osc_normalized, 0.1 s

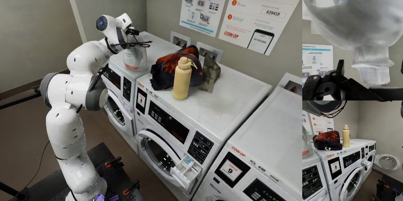R 652 453 271, 78 44 -44, -47 88 3, 83. Camera 40 -434 663, 48 54 -69, 75 -66 0

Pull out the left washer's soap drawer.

[-0.133, -0.062, -0.010, -0.048, 0.086, -0.009, -0.99]
